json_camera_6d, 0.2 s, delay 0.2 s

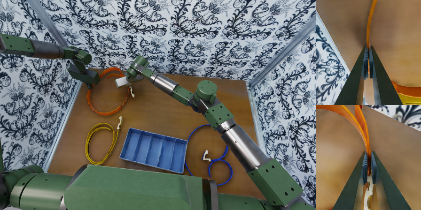R -188 -138 944, -24 2 97, 91 -35 24, 7. L -428 -114 938, -11 48 87, 96 28 -4, 3. Camera 829, 0 -44 -90
{"right": {"position": [-0.188, -0.138, 0.944], "rotation": [-0.344, -0.937, -0.065, 0.907, -0.350, 0.236], "gripper": 0.007}, "left": {"position": [-0.428, -0.114, 0.938], "rotation": [0.265, -0.829, 0.493, 0.958, 0.284, -0.037], "gripper": 0.003}}

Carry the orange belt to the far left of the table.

{"right": {"position": [-0.185, -0.133, 0.951], "rotation": [-0.338, -0.939, -0.060, 0.912, -0.342, 0.227], "gripper": 0.029}, "left": {"position": [-0.429, -0.112, 0.944], "rotation": [0.282, -0.824, 0.492, 0.951, 0.306, -0.033], "gripper": 0.029}}
